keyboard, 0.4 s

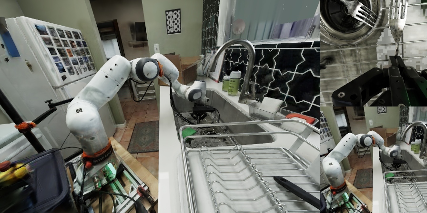R 247 570 802, -2 100 -2, -99 -1 14, 5. Camera 627, -5 44 90, 99 12 0

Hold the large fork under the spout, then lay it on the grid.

> d1 w1 x5
